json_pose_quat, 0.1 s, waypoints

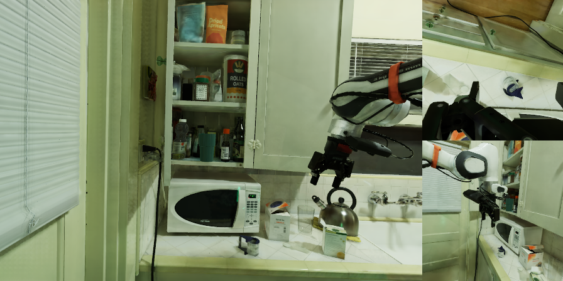R 369 -89 350, 20 14 -97, 13 98 17, 88. Camera -80 524 511, 91 -41 -4, -41 -91 4
{"arm": {"position": [0.369, -0.089, 0.350], "rotation": [0.097, 0.072, 0.989, 0.080], "gripper": 0.088}}

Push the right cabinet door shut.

{"arm": {"position": [0.426, -0.166, 0.365], "rotation": [0.181, 0.124, 0.975, 0.025]}}
